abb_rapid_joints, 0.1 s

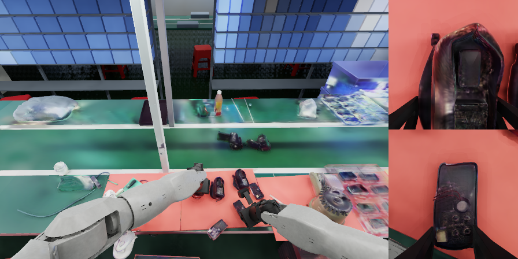R joints -34 -45 72 88 -71 -39 -20, 546 -161 33, 36 20 -91, 48 -88 -1, 40. L joints 51 21 -83 -59 104 34 -41, 675 51 30, 31 -4 -95, -10 -99 0, 72. Torso joints -238. Base. Camera 156 58 868, 76 1 -66, 1 -100 0
T_ROB_R: MoveAbsJ [-33.8,-44.8,72.1,88.0,-70.7,-38.8,-19.7], vmax, fine, tool0;
T_ROB_R: g_MoveTo 40.4;
T_ROB_L: MoveAbsJ [50.7,20.6,-82.9,-58.8,103.8,34.3,-40.6], vmax, fine, tool0;
T_ROB_L: g_MoveTo 72.3;
Set_torso [-237.8];
Set_base [0.0,0.0,0.0];

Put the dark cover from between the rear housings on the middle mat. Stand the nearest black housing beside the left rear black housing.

T_ROB_R: MoveAbsJ [-34.2,-44.6,72.8,87.2,-69.5,-38.4,-18.5], vmax, fine, tool0;
T_ROB_R: g_MoveTo 0.0;
T_ROB_L: MoveAbsJ [50.7,20.6,-83.1,-58.0,103.6,34.0,-39.6], vmax, fine, tool0;
T_ROB_L: g_MoveTo 31.7;
